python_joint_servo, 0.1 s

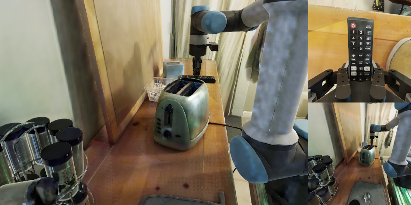R joints -243 -87 106 -109 -90 107, 343 -379 138, 0 0 -100, -18 98 0, 37. Camera 267 509 437, 27 -86 -44, -96 -29 -3
arm.servo_j([-4.242, -1.513, 1.853, -1.909, -1.570, 1.862])
arm.gripper.move(0.037)

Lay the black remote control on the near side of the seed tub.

arm.servo_j([-4.292, -1.352, 1.875, -2.092, -1.570, 1.915])
arm.gripper.move(0.000)
